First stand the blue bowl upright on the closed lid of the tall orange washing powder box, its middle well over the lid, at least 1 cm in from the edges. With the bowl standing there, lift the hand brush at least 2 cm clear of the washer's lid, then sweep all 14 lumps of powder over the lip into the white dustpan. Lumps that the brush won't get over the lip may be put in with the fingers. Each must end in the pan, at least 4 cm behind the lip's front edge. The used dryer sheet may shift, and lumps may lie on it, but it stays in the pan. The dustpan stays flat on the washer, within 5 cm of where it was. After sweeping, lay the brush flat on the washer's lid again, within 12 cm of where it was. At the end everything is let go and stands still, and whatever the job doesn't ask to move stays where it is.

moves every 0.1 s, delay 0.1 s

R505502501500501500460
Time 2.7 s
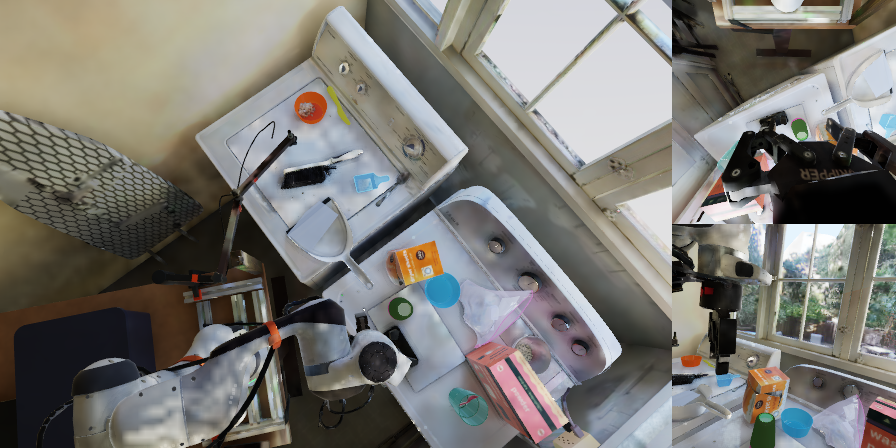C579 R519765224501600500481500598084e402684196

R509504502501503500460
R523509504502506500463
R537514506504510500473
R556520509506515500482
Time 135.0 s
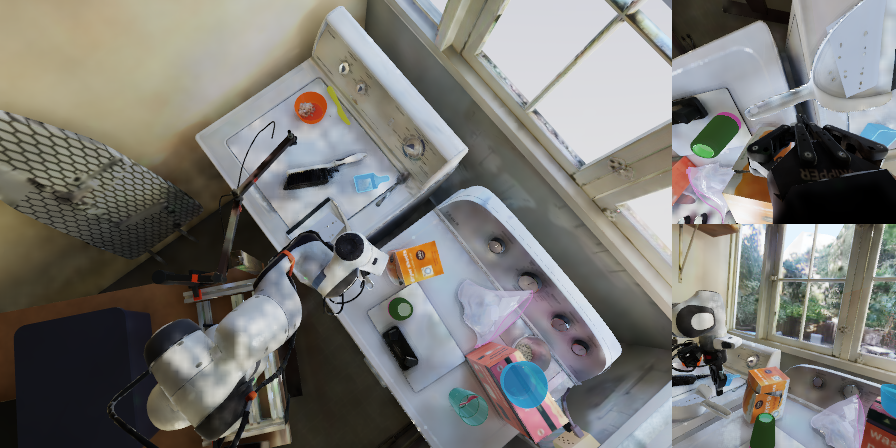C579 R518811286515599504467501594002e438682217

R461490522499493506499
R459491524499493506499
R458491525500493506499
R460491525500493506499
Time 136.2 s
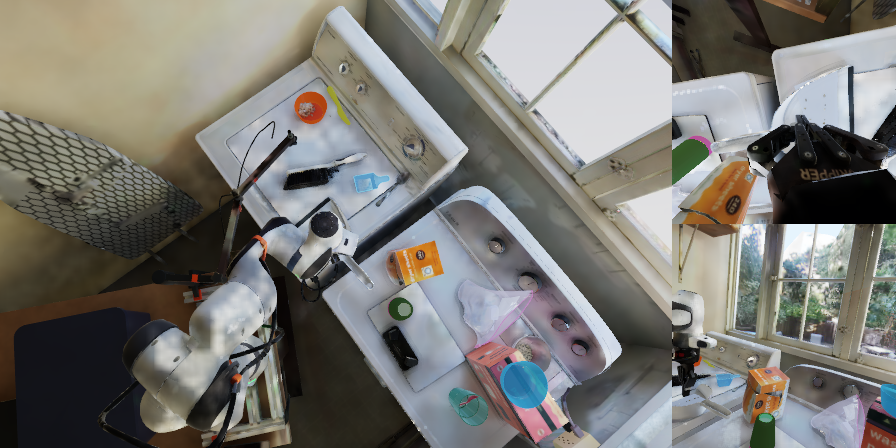C579 R493816292500600497453503588002e432682218

R500503518503500500499
R502504518504500500499
R503505518504501499499
R504505519504501499499
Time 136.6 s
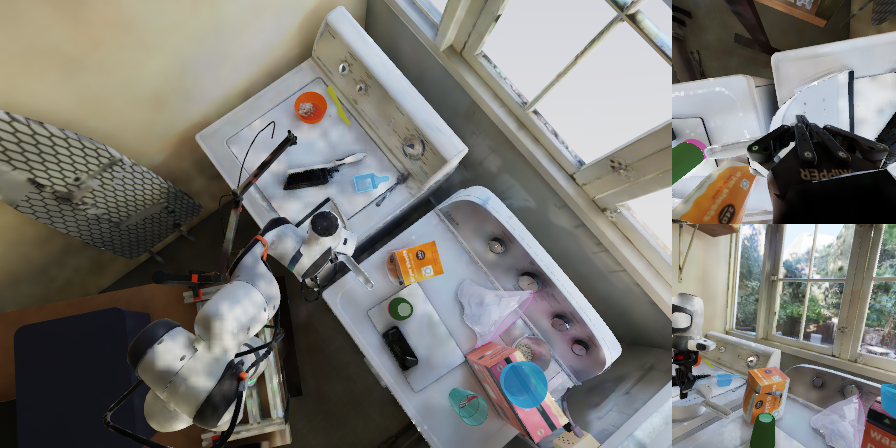C579 R491818292499600496452503588002e435682219

R504503518504502499499
R505500518504502499499
R505498518505502498499
R506496518505502498499
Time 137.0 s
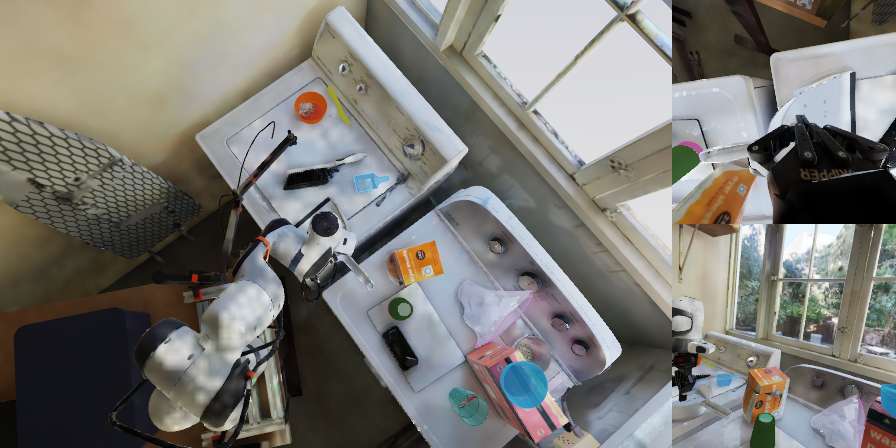C579 R491820292498600496451503587002e437682219

R506495518504502498499
R506495517504502498499
R504496515503502499499
R503497513
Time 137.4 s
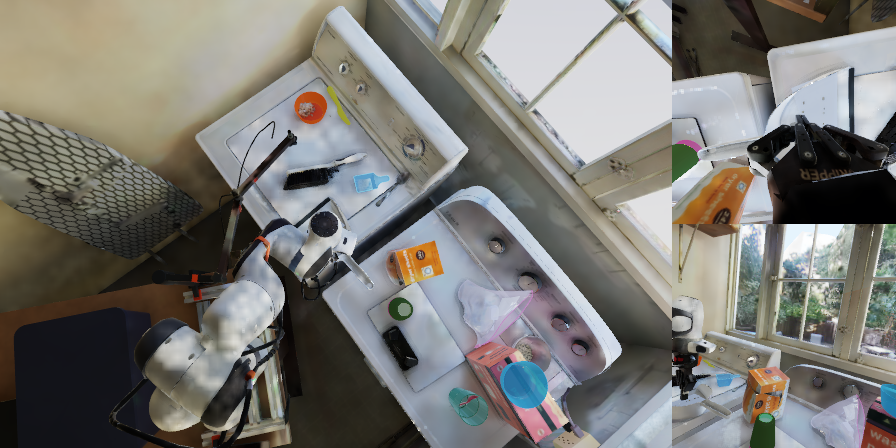C579 R492819295500600498453501588002e437682219

R502498509
R502499505
hold
hold
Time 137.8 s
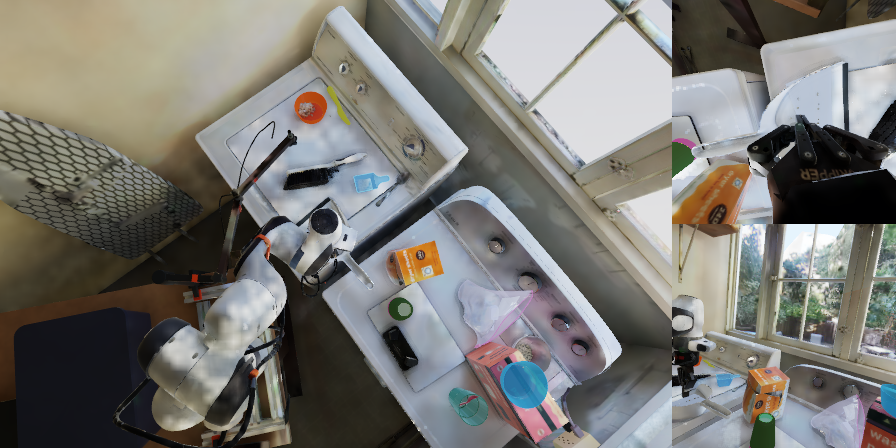C579 R492818297500600500453500588002e438683219

R501500498
R500500498
hold
hold
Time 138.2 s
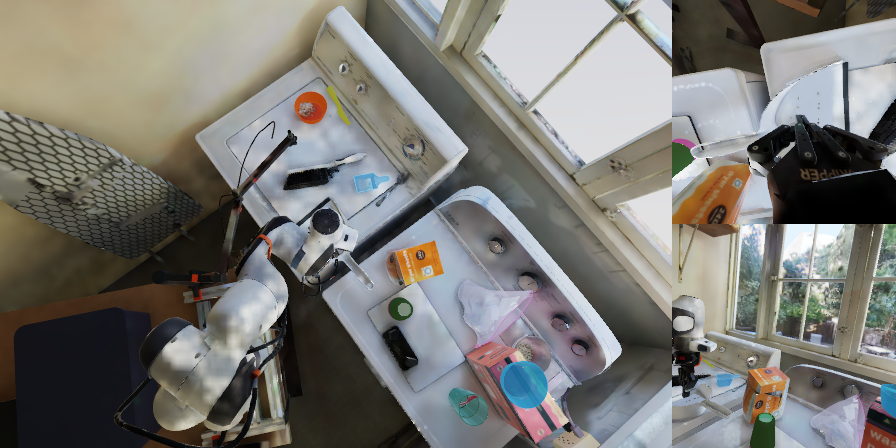C579 R493819297499600500453500588002e439683219

hold
hold
R500499498
R500499498
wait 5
R499503498
R499507498
R499518498
R499529499
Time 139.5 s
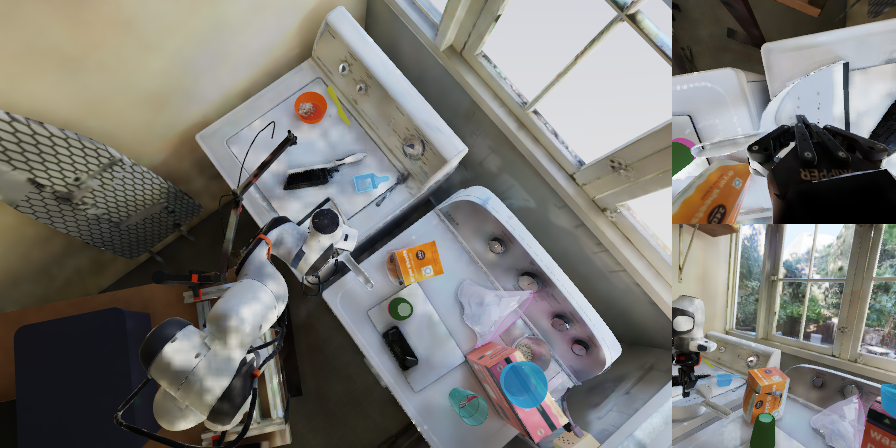C579 R493819297500600499453501588002e441683219

R499534501
R498534504
R497529506503501501499
R497524507504501501499
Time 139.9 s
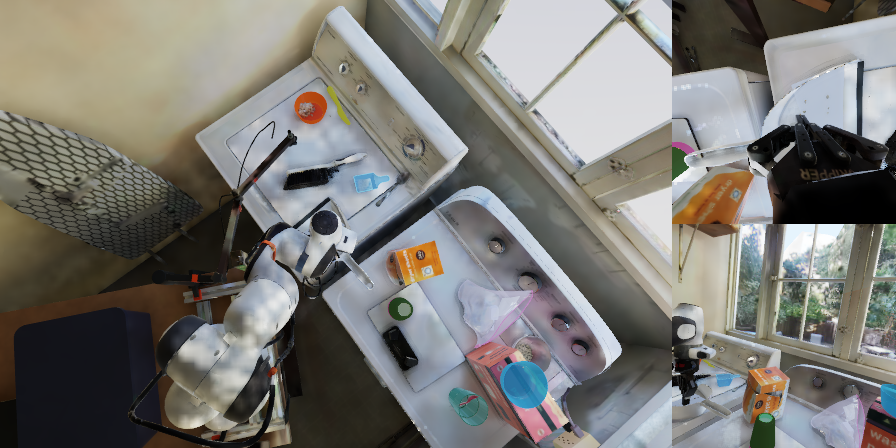C579 R493826295501600497453503588002e446684220

R497516507503500501499
R497510507503500500499
R498506506503500500523
R499504507503501500523
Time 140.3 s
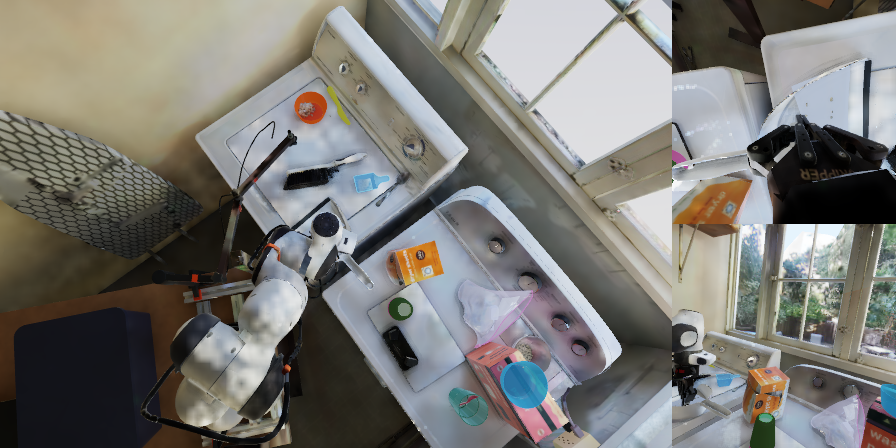C579 R493830295500600497452502588003e451686221

R499503506503501500521
R499503506503501500511
R499503505
R498503502
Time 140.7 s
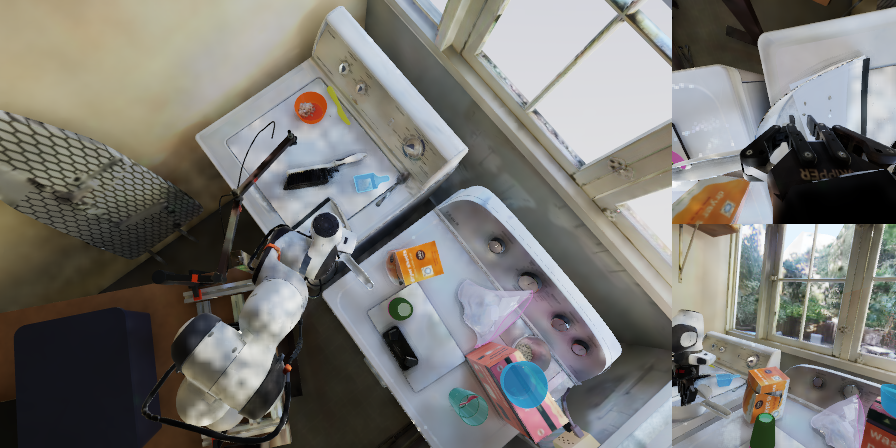C579 R493830297500600499453501588025e451686221

R498503500
R499502499
hold
hold
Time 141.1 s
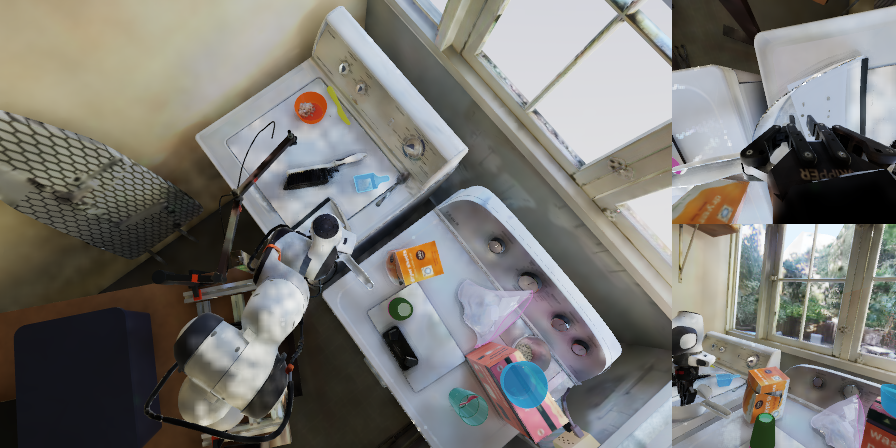C579 R492831297499600500453499588024e452686221

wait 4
R501493500
R500487500
R501471500
R500454500
R500440503
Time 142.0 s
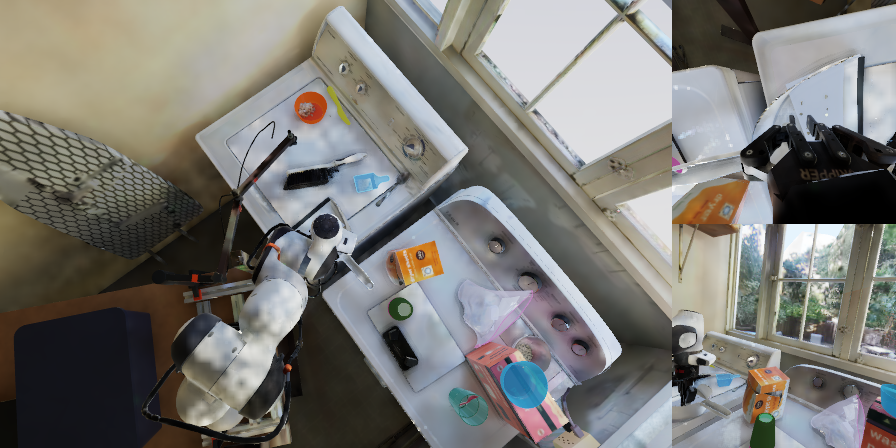C579 R492829298499600502454498589024e450686221

R501430506498496499500
R501432522497494499500
R500437536498492500500
R498448553498491501500
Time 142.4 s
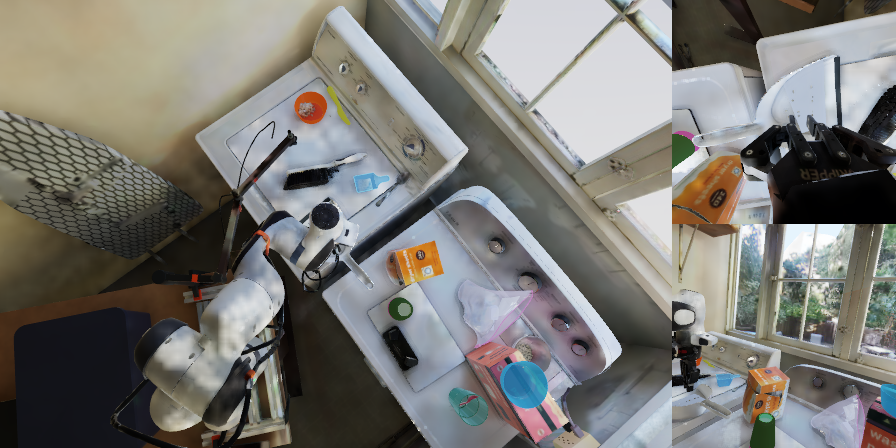C579 R494809304503600501452500588024e437683219

R498458563499490503500
R500467563498491504500
R501475562499492506500
R502483549499495507500
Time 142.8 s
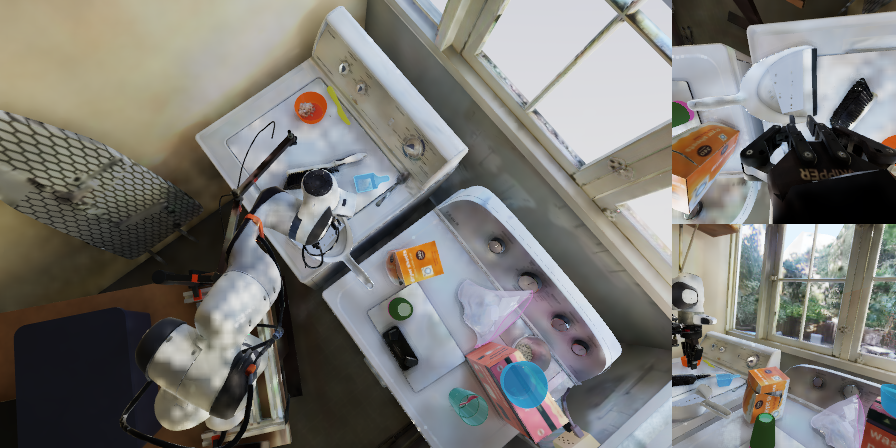C579 R494797321506600501444503583024e441684221

R502489537499497507500
R500494523499498506500
R499496513498499505500
R498497506498499504500
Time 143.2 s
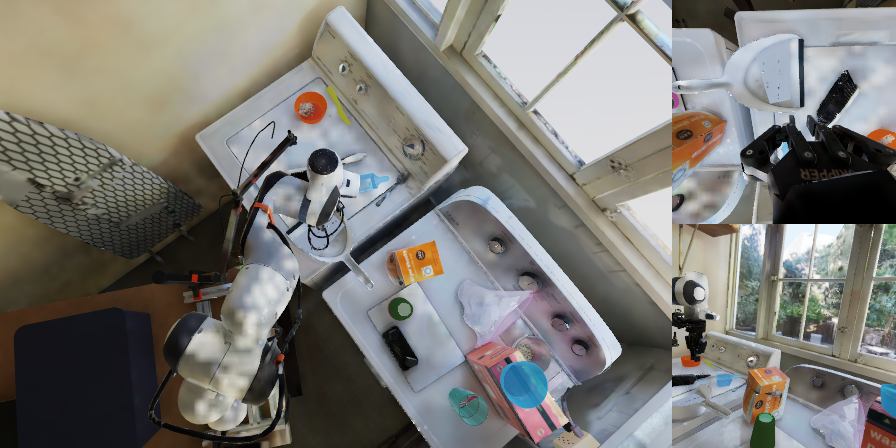C579 R495795329502600502442500581024e450686224

R497496503498499503500
R497496502498500503500
R497495501498500503500
R498496502
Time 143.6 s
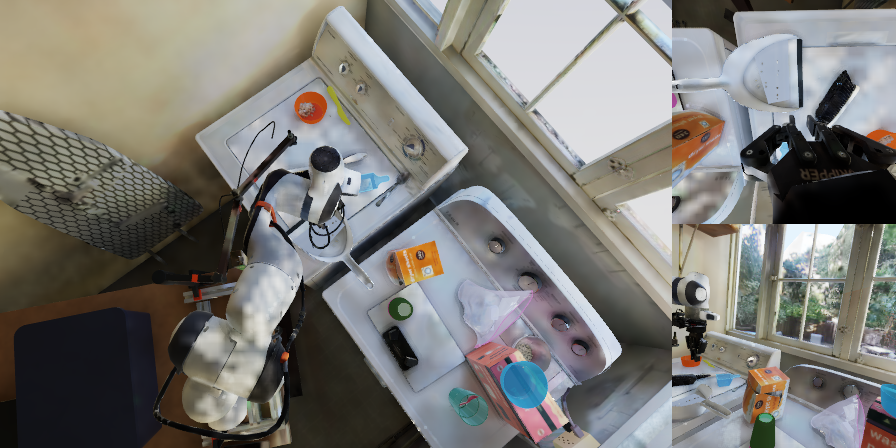C579 R494795329501600501441500581024e451687225

R499498502
hold
hold
hold
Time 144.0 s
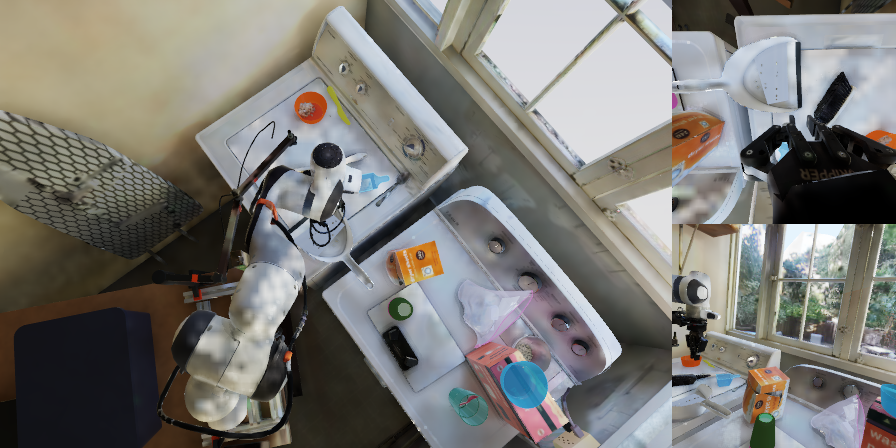C579 R494794330500600500441500581024e452687225

hold
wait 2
R501499498
R501499498
R501499498
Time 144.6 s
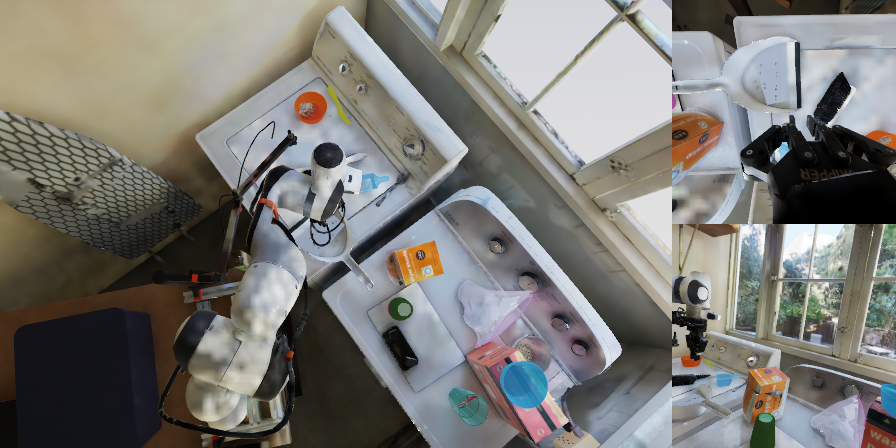C579 R494794330499600500441499581024e453688225

hold
hold
hold
hold
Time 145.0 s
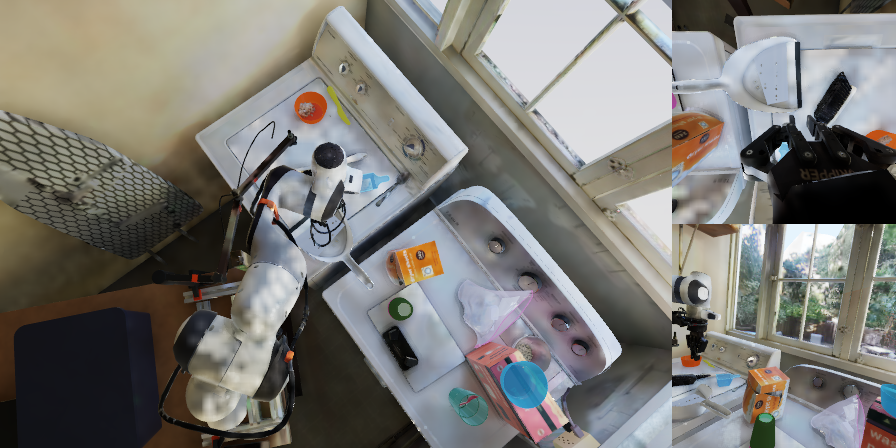C579 R494794330499600500442499581024e453688225

hold
hold
hold
hold
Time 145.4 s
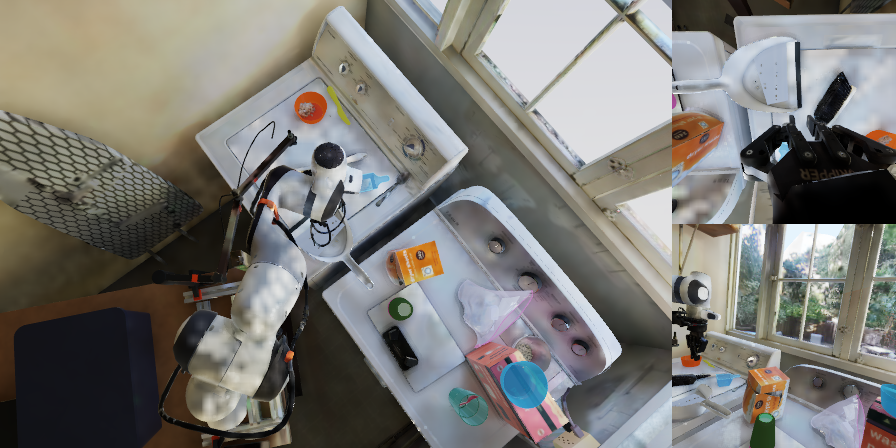C579 R494794330499600500442499581024e453688225

hold
hold
hold
hold
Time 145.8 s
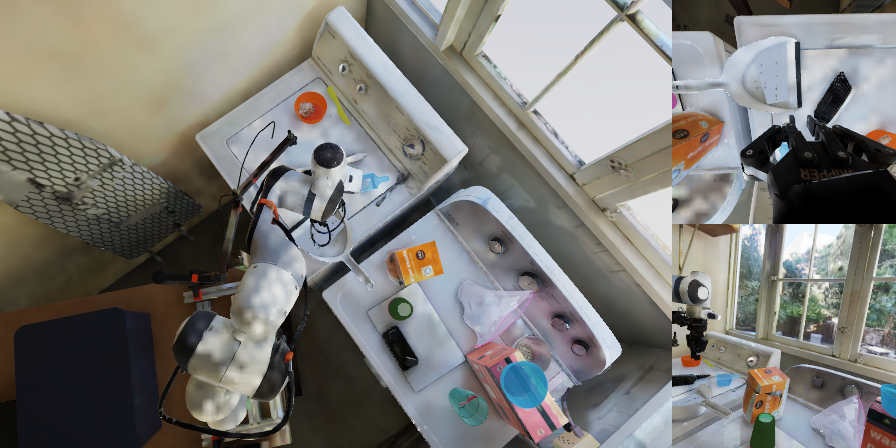C579 R494794330499600500442500581024e453688225

hold
hold
hold
hold
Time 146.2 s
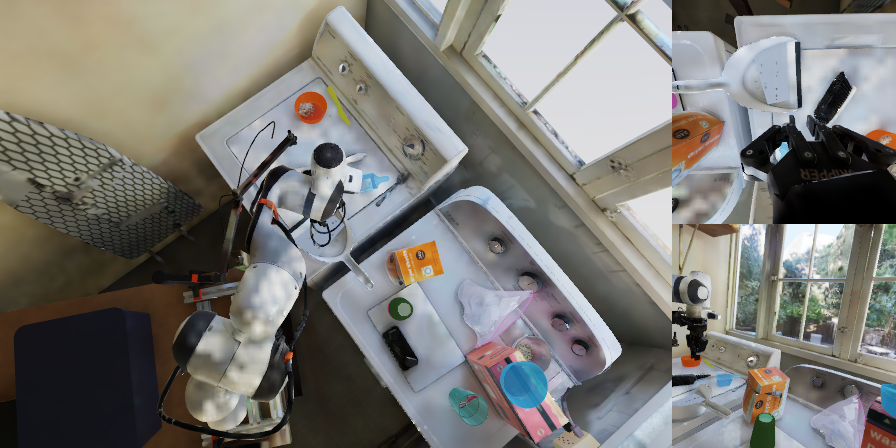C579 R494794330500600500442500581024e453687225

done
